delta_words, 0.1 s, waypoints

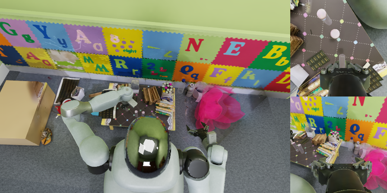R 349 1128 404, -19 58 79, 97 -1 24, 102. L -136 1300 590, -9 99 8, -65 0 -76, 21. Camera 1342, 1 88 48, 100 -2 0

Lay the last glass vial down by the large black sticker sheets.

L right 2 down 14 near 5 tipaway 7 cw 10 tipleft 7 close 14
